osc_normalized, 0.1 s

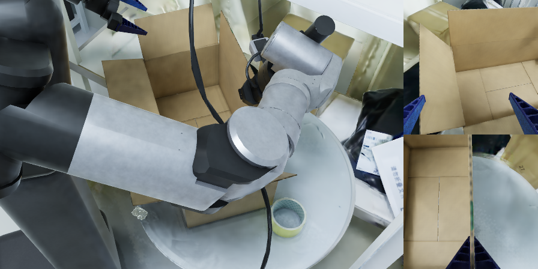R 446 4 248, 3 53 -85, 100 -5 0, 3. L 256 301 312, 80 -25 -54, -25 -96 7, 103. Camera 111 -539 958, 20 56 -80, 94 -34 0

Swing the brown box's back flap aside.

[-0.088, -0.034, -0.005, -0.006, 0.002, -0.024, 1.00, 0.000, 0.000, 0.000, 0.000, 0.000, 0.000, -0.19]
